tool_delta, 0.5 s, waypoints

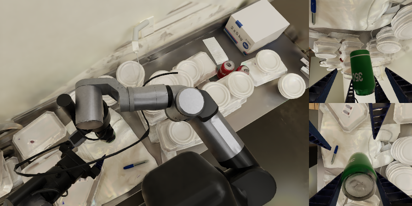R -197 780 157, -14 98 -12, -64 1 77, 66. L -238 806 99, 38 67 64, -78 -13 61, 103. Camera 1059, 0 94 33, 100 0 0

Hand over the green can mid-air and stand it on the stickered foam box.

R506496519500498497489 L502498500504501489500
